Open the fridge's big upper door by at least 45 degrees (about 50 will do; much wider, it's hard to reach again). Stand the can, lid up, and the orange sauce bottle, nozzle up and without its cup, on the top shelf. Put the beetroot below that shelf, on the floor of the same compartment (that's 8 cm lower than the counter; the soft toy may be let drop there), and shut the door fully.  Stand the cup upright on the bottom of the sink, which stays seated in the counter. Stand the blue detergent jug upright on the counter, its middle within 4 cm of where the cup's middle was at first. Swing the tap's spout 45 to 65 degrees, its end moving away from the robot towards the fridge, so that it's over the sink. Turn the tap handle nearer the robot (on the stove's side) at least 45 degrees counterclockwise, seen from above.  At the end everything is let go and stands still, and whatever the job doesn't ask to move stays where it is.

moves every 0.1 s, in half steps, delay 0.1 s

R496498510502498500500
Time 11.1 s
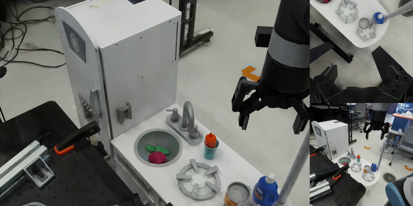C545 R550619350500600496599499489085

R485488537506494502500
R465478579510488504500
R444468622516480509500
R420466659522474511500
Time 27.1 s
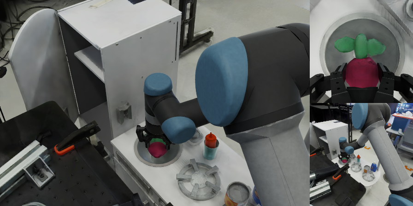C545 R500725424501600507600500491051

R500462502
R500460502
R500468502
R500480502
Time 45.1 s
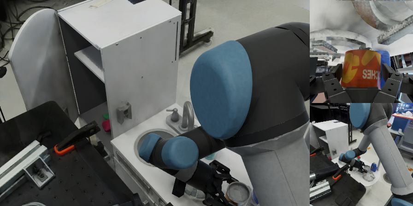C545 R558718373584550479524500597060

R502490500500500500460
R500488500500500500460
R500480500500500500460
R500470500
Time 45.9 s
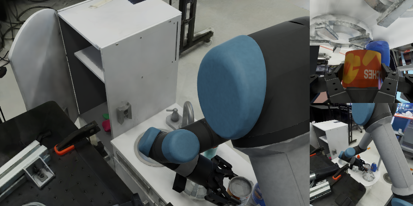C545 R558710373584549479524500597060

R500472500
R500484500
R502494498
hold
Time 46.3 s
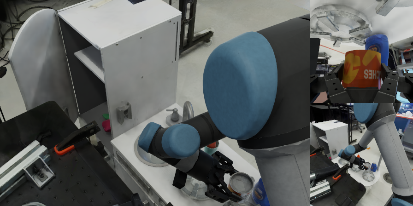C545 R558707373584549479524500597060

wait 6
R494496502500498502490
R480482509500490508490
R457462517498480514490
R435438520497468520490
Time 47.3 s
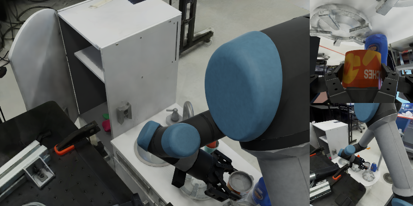C545 R555704374583553483519501598060

R415418521497458524490
R401400519497448526490
R392386512497440526490
R388374502499436526490
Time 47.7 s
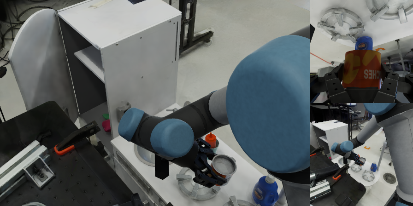C545 R538687377576565506489504599060

R388366490499434524490
R395364480501434520490
R403368473501436516490
R419380469504442512490
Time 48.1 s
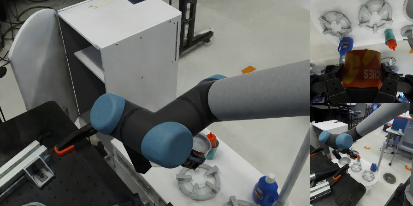C545 R519663375558574534450499586060

R435396468504452508490
R453420470504462506490
R471448479502476504490
R486478490502488502490
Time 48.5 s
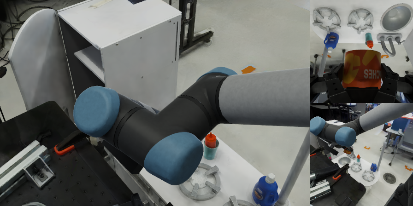C545 R510647370544576549430495571060

R494496496
hold
hold
hold
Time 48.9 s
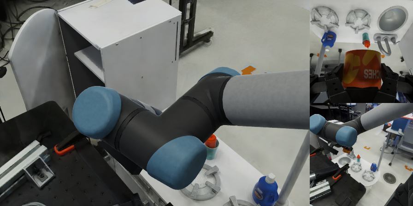C545 R509646370543575550429494570060

R490502508
R465498531498494500490
R430492564498484500490
R392490598498476500490
R367490625498468500490
R349494647500464500490
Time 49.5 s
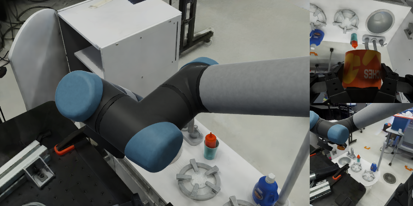C545 R493645385536576554420495560060

R340498660502460498490
R338508666504458496490
R346514665506458494490
R358522655508458494490
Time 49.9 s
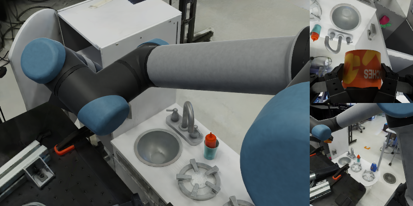C545 R464645413522574563407496537060

R375524644510462492490
R396528624510466492490
R416526603510472492490
R441524576508478494490
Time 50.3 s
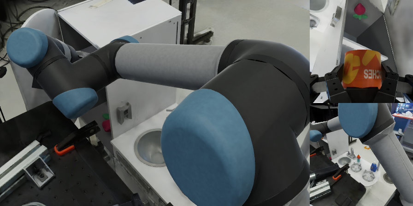C545 R444649437510569572401498516060

R464516547506486494490
R485510521502494498490
R498504508
R500504502
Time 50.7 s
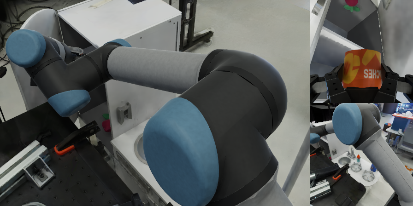C545 R440651442507567574400500510060

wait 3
R502508512
R501514522502502498490
R501518530
R501518530502504500490
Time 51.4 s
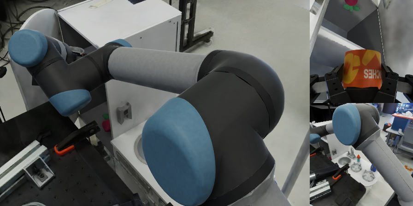C545 R440652445508567574401500510060

R503518530502504500490
R503518530
R503518532502504498490
R503518532
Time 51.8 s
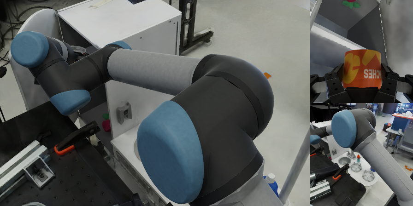C545 R440655450509566575401500512060

R505518530
R509518528502500500490
R509516530
R509516530504500500490
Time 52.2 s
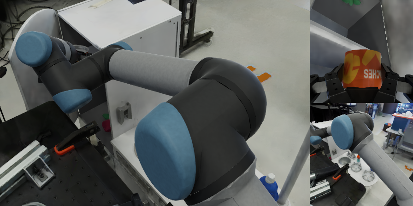C545 R441658455510565575401500513060

R509516530
R511516530
R511516530502500500490
R509516530
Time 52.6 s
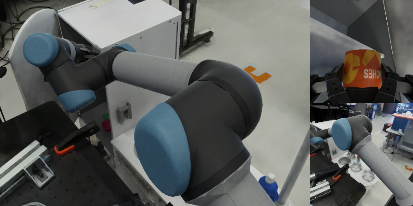C545 R443661461510564576401500513060

R509516530506498498490
R509514530508498498490
R509516530510496498490
R509516530510498500490
